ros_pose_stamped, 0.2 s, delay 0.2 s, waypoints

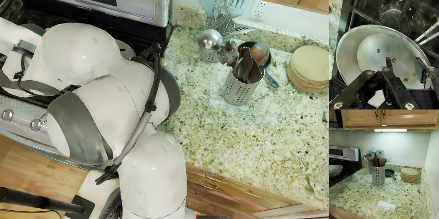R 391 482 154, 29 -26 -92, -42 83 -37, 39. Camera 43 -2 964, 39 16 -91, 39 -92 0
pose: {position: {x: 0.3910, y: 0.4822, z: 0.1544}, orientation: {x: -0.240, y: 0.950, z: -0.166, w: 0.113}}
gripper: {position: 0.0386}

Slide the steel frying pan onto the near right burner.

pose: {position: {x: 0.3996, y: 0.5367, z: 0.1291}, orientation: {x: -0.344, y: 0.908, z: -0.215, w: 0.109}}
gripper: {position: 0.0384}
